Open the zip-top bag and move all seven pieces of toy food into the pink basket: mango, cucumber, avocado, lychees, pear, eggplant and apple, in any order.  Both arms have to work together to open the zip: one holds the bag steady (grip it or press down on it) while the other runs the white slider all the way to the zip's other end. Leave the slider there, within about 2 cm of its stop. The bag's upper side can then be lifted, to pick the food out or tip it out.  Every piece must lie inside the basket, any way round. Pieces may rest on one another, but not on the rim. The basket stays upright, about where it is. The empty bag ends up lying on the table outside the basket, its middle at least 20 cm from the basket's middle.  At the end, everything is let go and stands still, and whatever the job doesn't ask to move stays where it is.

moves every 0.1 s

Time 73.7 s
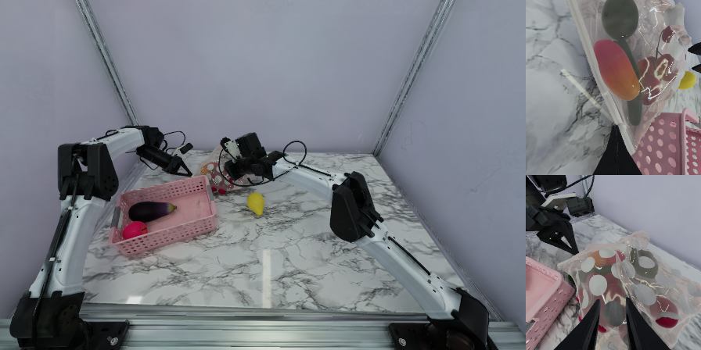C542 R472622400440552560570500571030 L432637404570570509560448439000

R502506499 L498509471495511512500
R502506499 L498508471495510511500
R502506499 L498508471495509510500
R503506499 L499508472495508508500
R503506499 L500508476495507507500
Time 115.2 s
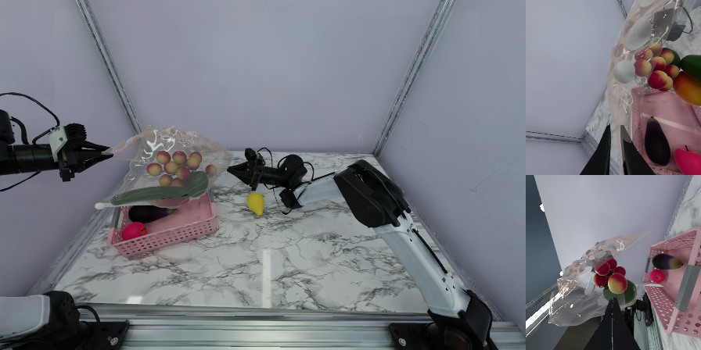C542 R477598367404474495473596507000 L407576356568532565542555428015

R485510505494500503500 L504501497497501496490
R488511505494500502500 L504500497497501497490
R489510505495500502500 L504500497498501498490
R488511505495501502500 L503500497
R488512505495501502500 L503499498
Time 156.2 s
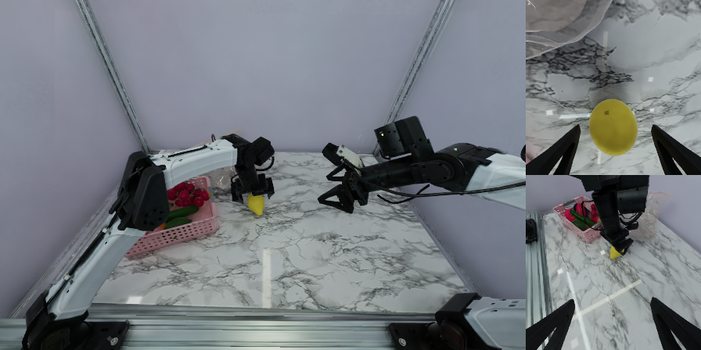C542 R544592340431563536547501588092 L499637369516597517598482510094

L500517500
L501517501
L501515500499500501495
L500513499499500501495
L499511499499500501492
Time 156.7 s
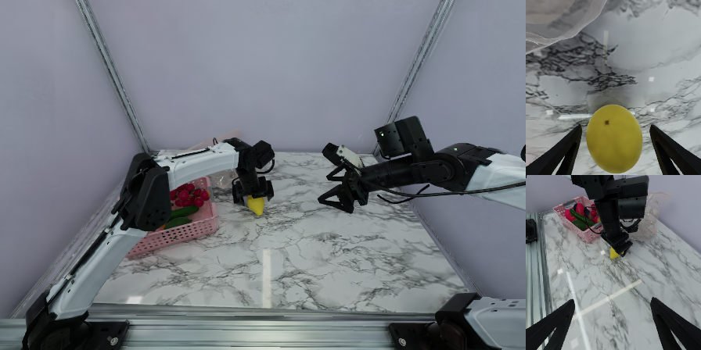C542 R544592340431563536547501588092 L499640370516597516598482510089

L499507499500500500492
L500506499500500500492
L499506499500500500492
L500502500500500500492
L501500500500500500492
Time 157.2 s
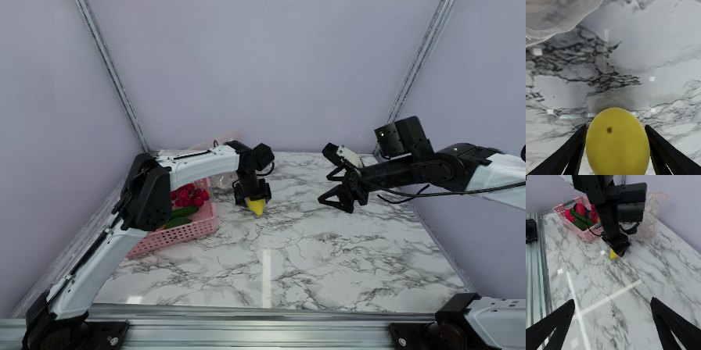C542 R544592340431563536547501588092 L499642369515598516598483510076

L501498500500500500492
L500498500500500500492
L500498500500500500492
L500498501500500500492
L500498501500500500492
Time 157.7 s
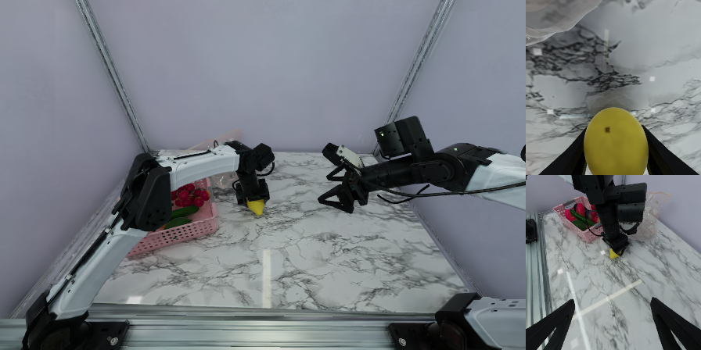C542 R544592340431563536547501588092 L499642369515598516598483510061

L500498501500500500492
L500498501500500500492
L500499500500500500492
L500500499500500500492
L499502499500500500495
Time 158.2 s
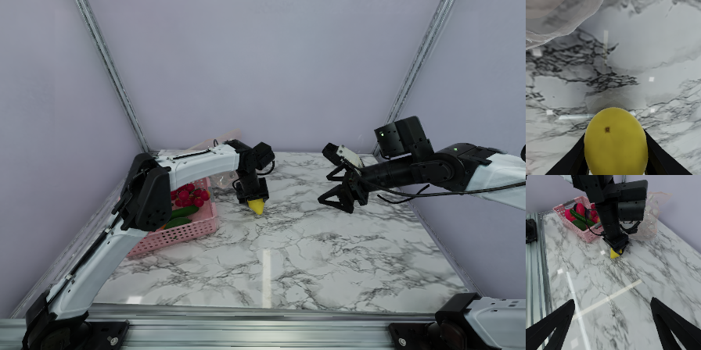C542 R544592340431563536547501588092 L499642370516597516598482510055

L499502499500500500495
L499502499500500500506
L499502499
hold
hold
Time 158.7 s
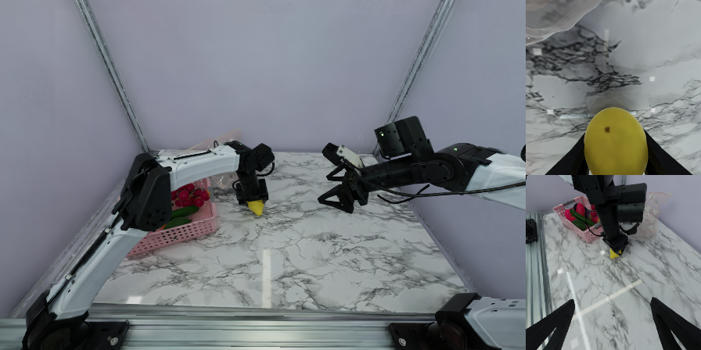C542 R544592340431563536547501588092 L499643369515598516598483510055

L501498500
L501497500
L501496500
L500496501
L500496501
L500496500
L500496500
L500496500
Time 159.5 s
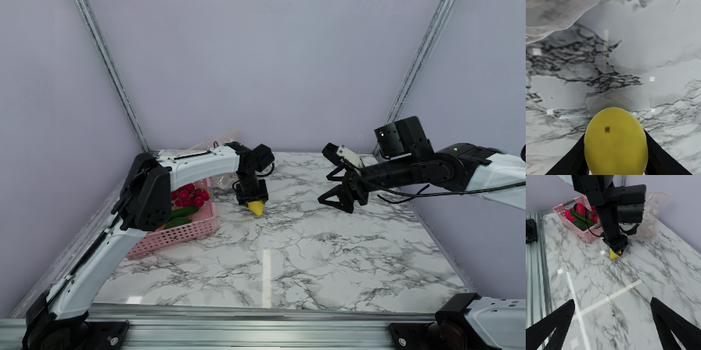C542 R544592340431563536547501588092 L499643369516598516598483510055

L500497500
L500497500
L500497500
L500497500
L500498500
L500498500
L500498500
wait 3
L498493499
L496488499
L491472496
L486459494
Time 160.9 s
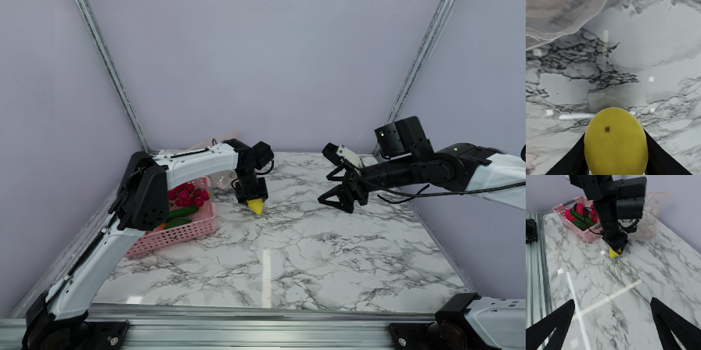C542 R544592340431563536547501588092 L498639369516597516598482510055

L479448491499502501500
L473442491499503501500
L463445489499508501500
L455451488499512500500
L450464485499516501500
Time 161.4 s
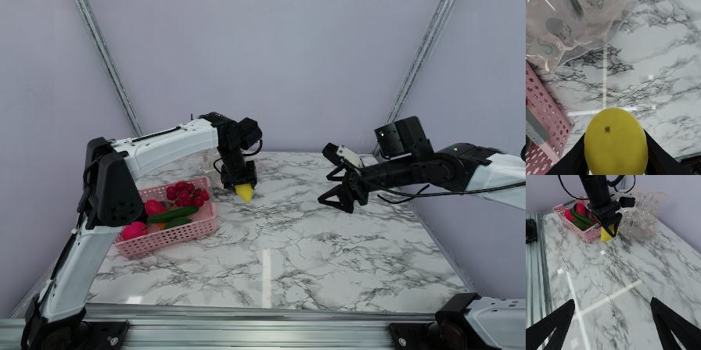C542 R544592340431563536547501588092 L488618365517597517598482504055

L451476484498518501500
L456486484498519501500
L471497489498515501500
L471501489498515501500
L468502490498514500500
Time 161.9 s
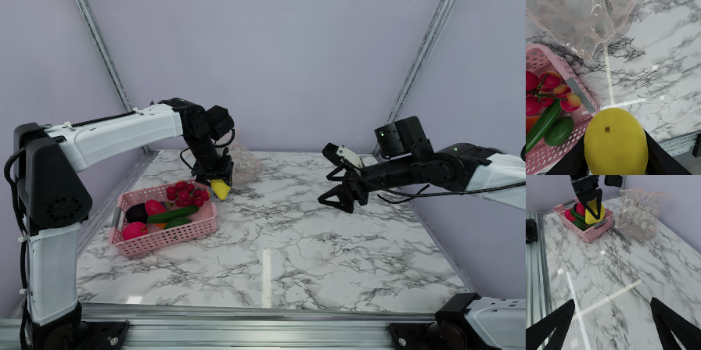C542 R544592340431563536547501588092 L472611359518597513598483488055

L461503488498515500500
L471500495500511498500
L472500497501511497500
L472505495501512497500
L466510492499513498500
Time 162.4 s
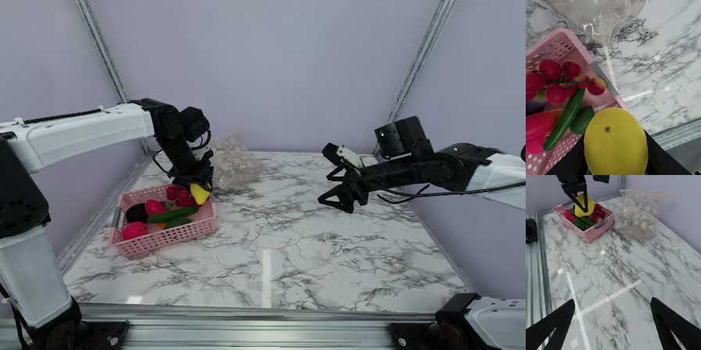C542 R544592340431563536547501588092 L458610354519598509596483477055

L466517494500512498500
L472521497501512498500
L488533501501510498500
L501539505500507497500
L508532509501505497500
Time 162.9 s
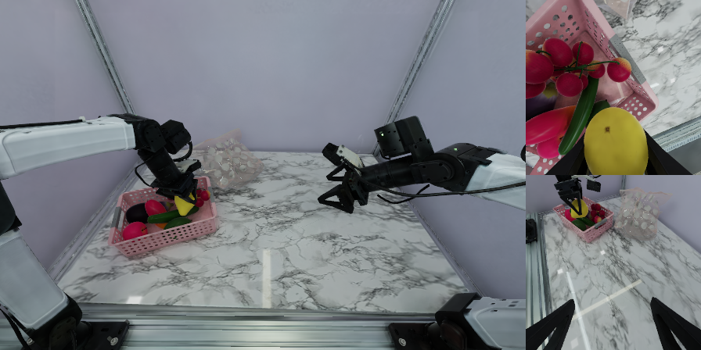C542 R544592340431563536547501588092 L448618350519598507594484469055

L511530511501503497500
L511529512501502497500
L511532509499502498500
L510533507498502498500
L510531506497502499500
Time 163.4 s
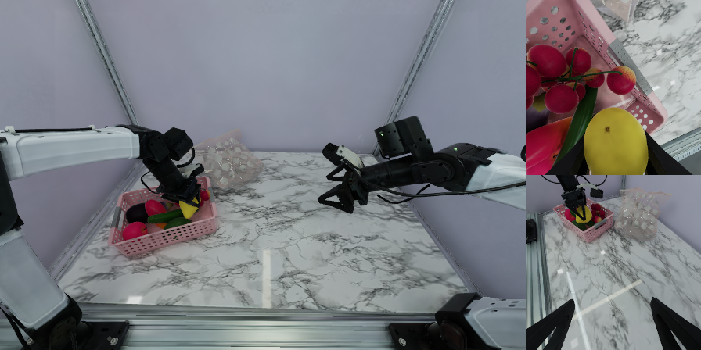C542 R544592340431563536547501588092 L449624352521597510593483467055

L509529505497501499500
L509527504496501499500
L507525503496501499500
L507525503496501499500
L507526501496501500500
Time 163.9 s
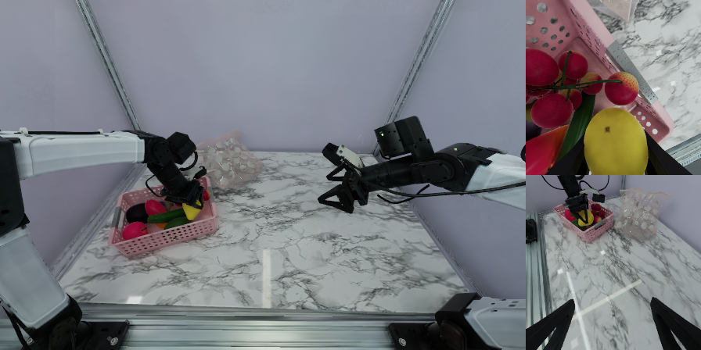C542 R544592340431563536547501588092 L450627353522597511593483467055

L507525501496501500500
L506524501495501500500
L505522501495500500500
L504520501495500500514
L504518500496500500500
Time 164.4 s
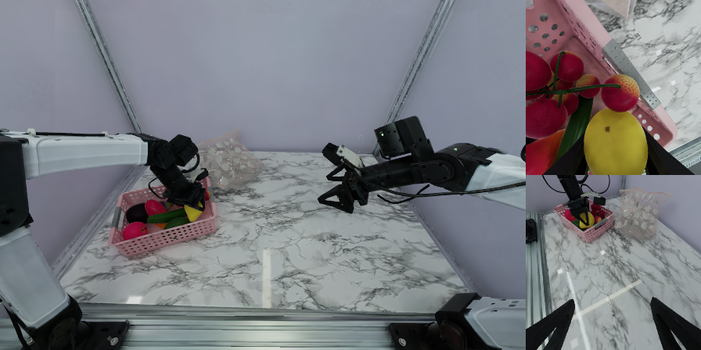C542 R544592340431563536547501588092 L451629353522597511592483466063

L503518500496500500496
L503518500495500500492
L503517499495500500492
L502512499496500500500
L502503500
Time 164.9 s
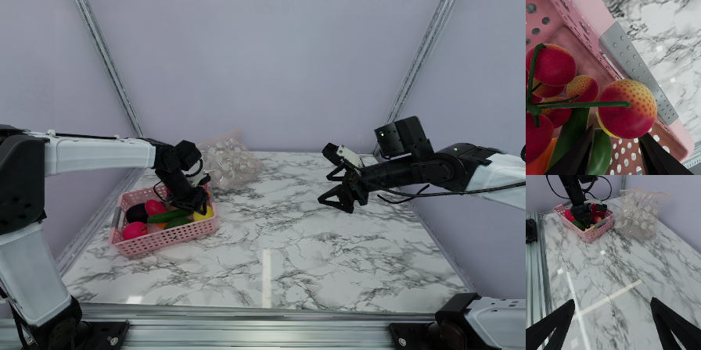C542 R544592340431563536547501588092 L452634353521597506592482466057

L501498501
L501497501
L500497501
L500497501501500500510
L500497501501500500510
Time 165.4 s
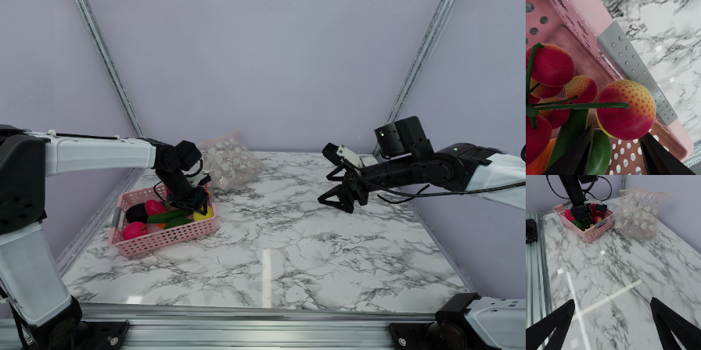C542 R544592340431563536547501588092 L452634353522597506592481467062

L500498501501500500507
L500498501
L500498501
L500498501
L500498501
L500498501
L500498501
L500498501
L500498501
L500498501
L500498501
L500498501
L500498501
L500498501
L500498501
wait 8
L499495500
L498491499
L495478498
L492468496
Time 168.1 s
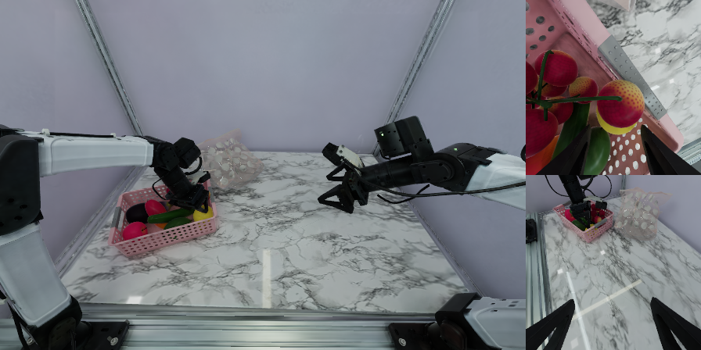C542 R544592340431563536547501588092 L452630354523597508592481466066

L490462495499502500500
L488462493498503501500
L488473494497508503500
L489482495497513504500
L493494498497520506496
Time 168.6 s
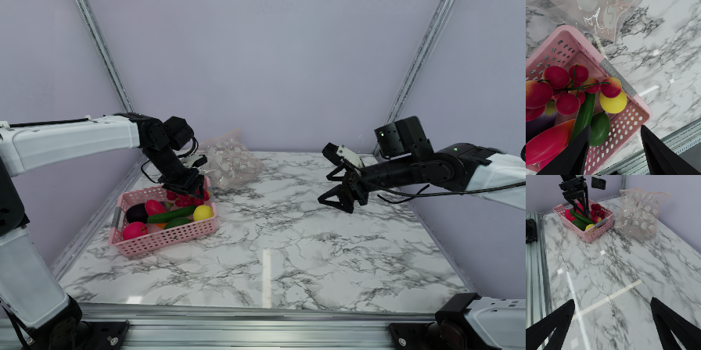C542 R544592340431563536547501588092 L451615355524596511590482460066

L495502501498525507500
L497509505498528508494
L498516506498529509500
L498518506497530509495
L499517506498531509500
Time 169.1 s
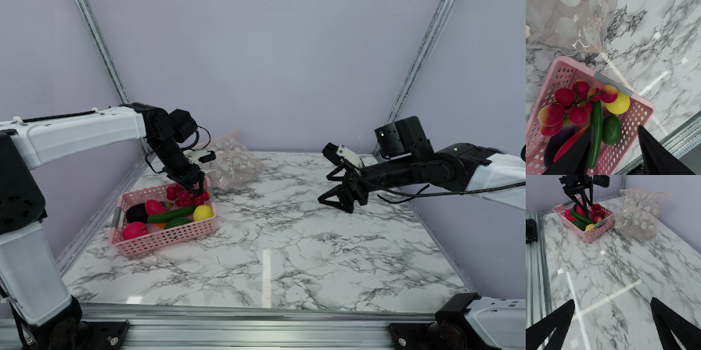C542 R544592340431563536547501588092 L453613359522597510575490434058

L500515507499531509495
L500515506499532509500
L501515505498531508495
L500516504498528508500
L500516501497523507500
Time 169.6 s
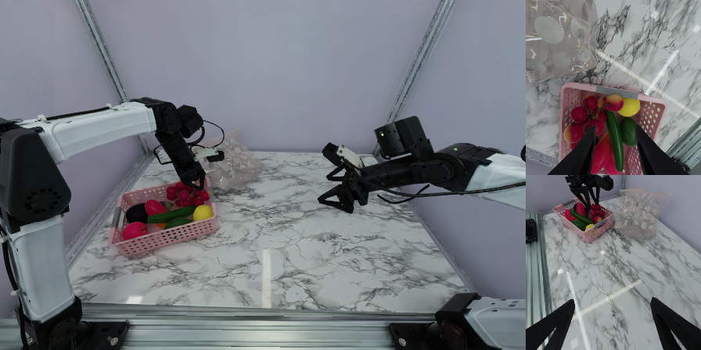C542 R544592340431563536547501588092 L454612364519598509551498414052

L500517499496521507500
L500516501496521507500
L500516501496519506500
L499517499496516506500
L498517497495514505500
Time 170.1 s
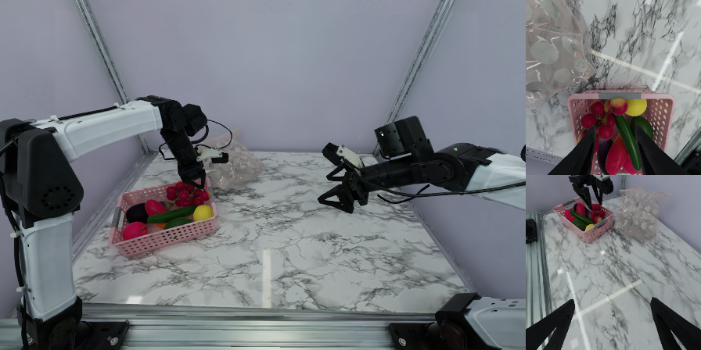C542 R544592340431563536547501588092 L455612366517598509533503406052

L498516497495510505500
L499516497495507504500
L498517496494505504500
L498517495494503503500
L498518495493503503500
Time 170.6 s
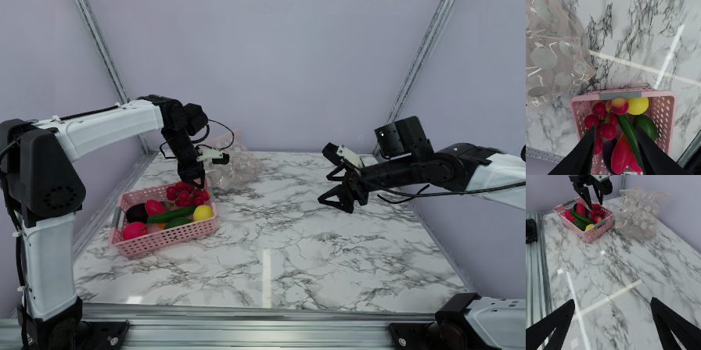C542 R544592340431563536547501588092 L455612367516598509528504404052

L498518495494502503500
L498516496494502503500
L499510496496501502500
L499504497
hold
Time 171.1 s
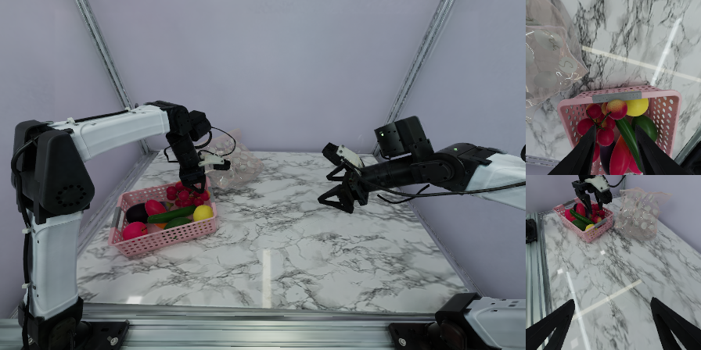C542 R544592340431563536547501588092 L455617366513599503526500403052

hold
L500498500
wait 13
L501500500
L501502500
L501508500
L502513500
L502519500
L502521500
L503520501
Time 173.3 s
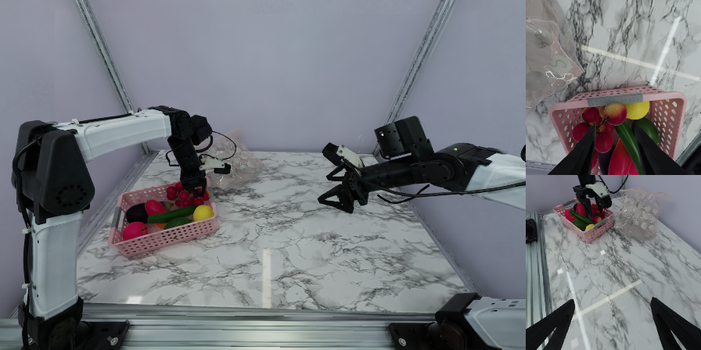C542 R544592340431563536547501588092 L455620365512599502525499403052

L503518502
L503517501
L502517500
L502516500
L501515500
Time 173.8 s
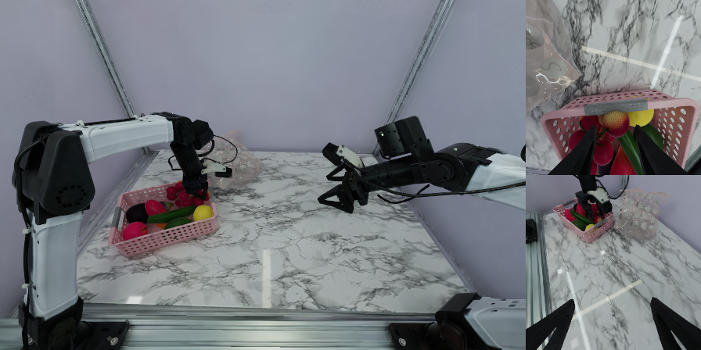C542 R544592340431563536547501588092 L455624365513599503525500403052

L501514500
L501513499499499500495
L500512499499499500495
L500510499499499500492
L500510498499499500492
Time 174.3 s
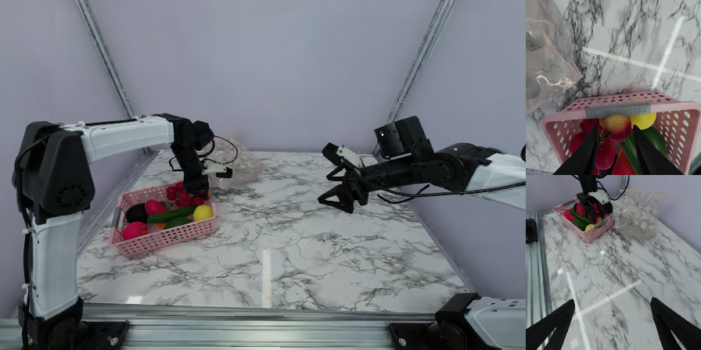C542 R544592340431563536547501588092 L456625366514599504525500403044

L500510498499499500492
L499511497498499500492
L500508498499499500492
L501504499499500500492
L501502500500500500492
